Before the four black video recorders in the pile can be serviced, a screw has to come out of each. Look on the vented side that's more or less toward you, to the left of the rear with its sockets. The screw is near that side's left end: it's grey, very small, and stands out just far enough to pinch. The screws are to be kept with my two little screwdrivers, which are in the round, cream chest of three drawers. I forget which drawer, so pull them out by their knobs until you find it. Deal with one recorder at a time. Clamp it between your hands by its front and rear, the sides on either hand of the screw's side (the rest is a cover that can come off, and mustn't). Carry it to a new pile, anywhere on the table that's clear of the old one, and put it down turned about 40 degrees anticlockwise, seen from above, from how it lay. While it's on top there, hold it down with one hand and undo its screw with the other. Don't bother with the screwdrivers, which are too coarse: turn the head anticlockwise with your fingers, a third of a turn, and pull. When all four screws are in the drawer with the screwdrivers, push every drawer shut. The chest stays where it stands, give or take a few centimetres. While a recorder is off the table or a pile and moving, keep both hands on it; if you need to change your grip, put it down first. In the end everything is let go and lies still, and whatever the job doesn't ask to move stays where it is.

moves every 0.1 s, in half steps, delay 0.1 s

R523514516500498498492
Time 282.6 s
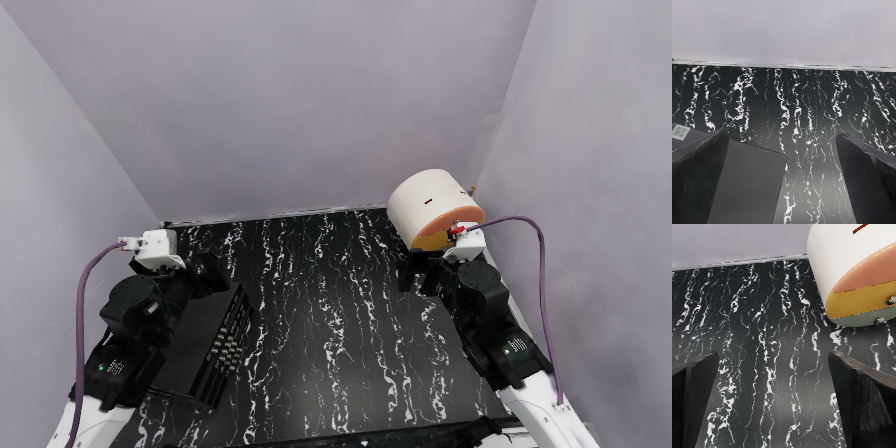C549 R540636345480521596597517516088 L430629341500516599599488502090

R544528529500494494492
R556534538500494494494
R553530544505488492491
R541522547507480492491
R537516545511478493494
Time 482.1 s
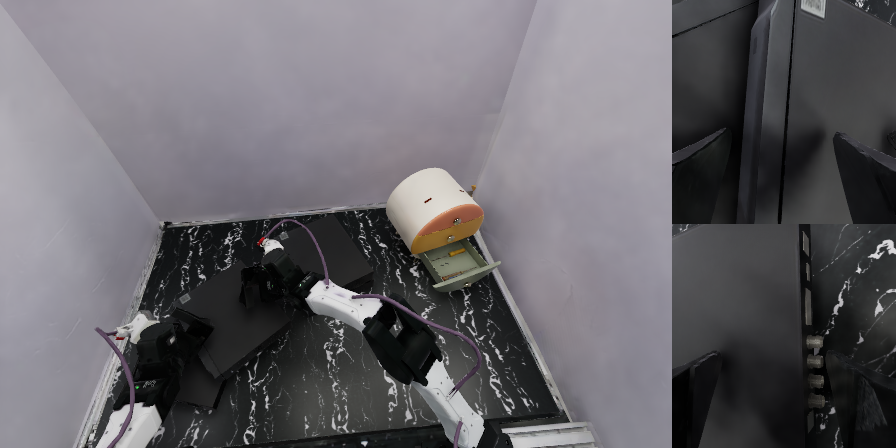C549 R436694357427554543568547556085 L405694328472558576561450561085

R495498490 L492518497495494508500
R495498490 L490518497495494508500
R495498490 L486514497497492508500
R497498492 L482510497497492508500
R497498492 L482510497497490508500
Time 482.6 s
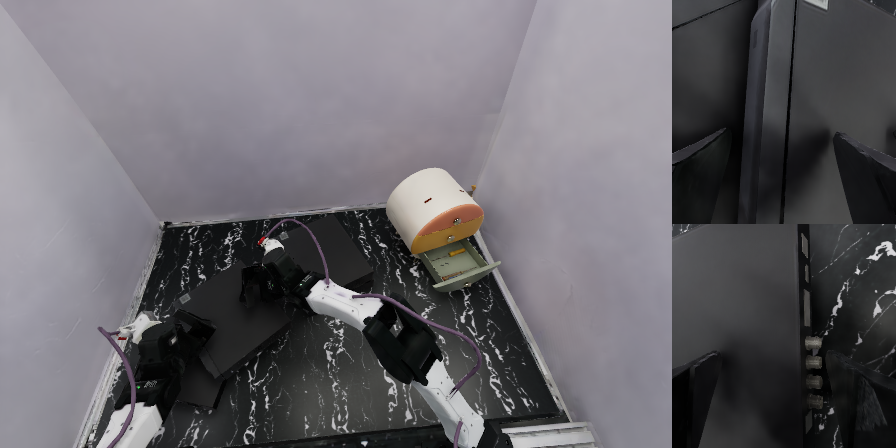C549 R436694357427553543567547557085 L406695328473559576562450561085

R499500492 L482510497497490508500
R501502492 L484510497499492508500
R502504494 L486508497500494506500
L492506497
R500494500 L494500500
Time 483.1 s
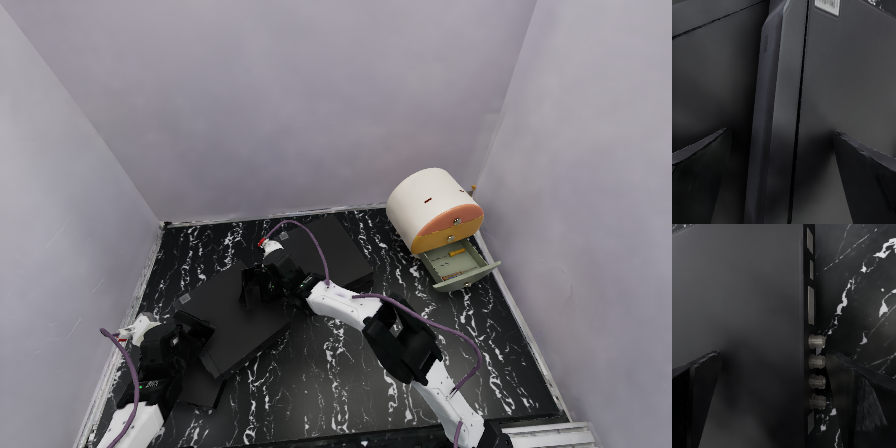C549 R436695356426553541566548558085 L404696328469559575561452563085

R500494500
R500494500
R500494500
R500494500
R500494500
R500496498502504500500 L513502511
R500498494 L525502522500504500500
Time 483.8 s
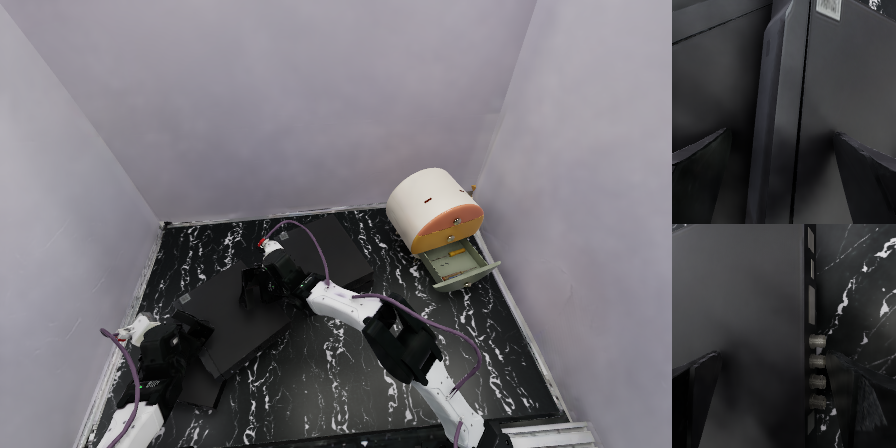C549 R436695356425553541566548558085 L404696328468558574561453563085

R497498492 L526502524
R491492489 L525500522
R485492483 L523502516
R481492479 L523502514
R471490462496498502500 L529492518501504492500
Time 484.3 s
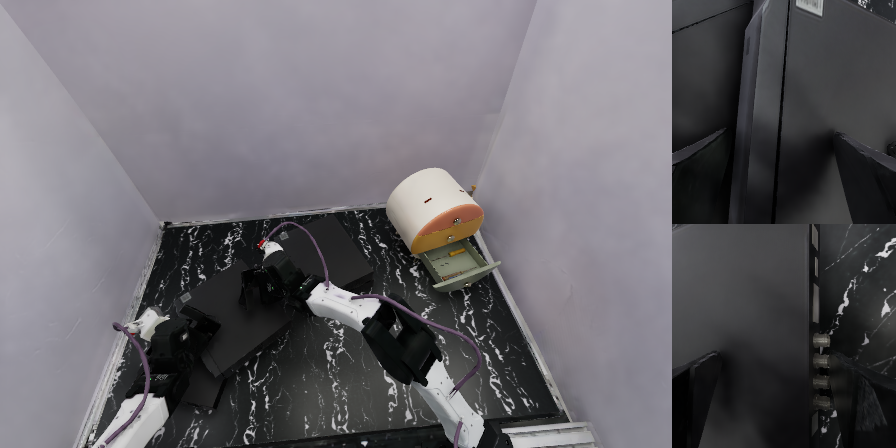C549 R435695355426552542566548558085 L407696332467557576563453562085

R465486452494492506500 L531486520505508488500
R460484445491488507500 L535480522507510486500
R458474447493488510500 L534476524509510487500
R455464449497488512500 L532470526513510487500
R461464455497490510500 L530472524511510487500
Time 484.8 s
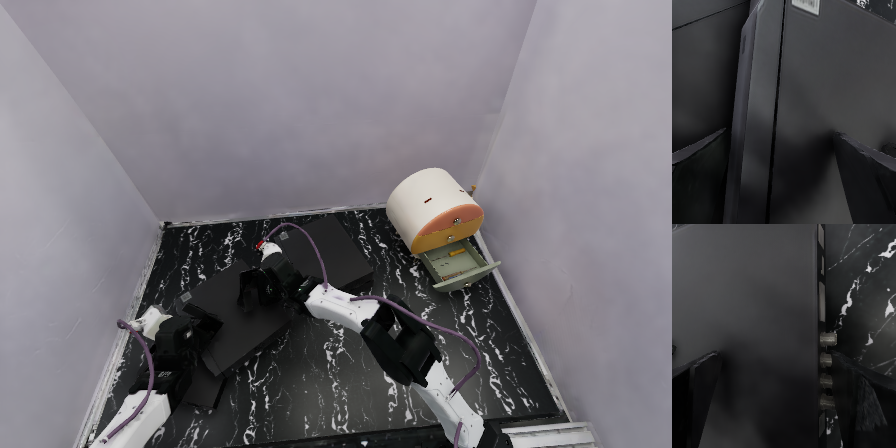C549 R435695355426552543566547558085 L407696332466557575563454563085

R465466462497492508500 L529474522509508489500
R468468466497494508500 L525476520509508489500
R472468470498494506500 L523478518507506490500
R476468474498496506500 L521480517507506490500
R479470479500498504500 L519480515507506490500
R479470479 L519482515505506490500
R479470479 L519482515505506490500
R479470479 L519480515505506490500
R479470479 L519480515505506490500
R479470479 L519480515505506490500
R479472479498496506500 L519482515507506490500
R481472481497494508500 L519482513509506493500
